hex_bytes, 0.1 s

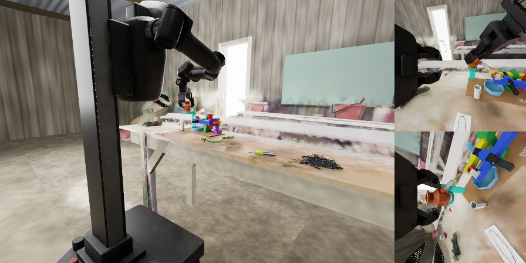R -73 89 1489, 8 72 69, -99 2 10, 58. L -221 64 1506, 60 45 66, -31 89 -33, 28. Camera 258, 0 18 98, 100 0 0

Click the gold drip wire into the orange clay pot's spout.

8087FE80C800800800857800800800800800800B0A
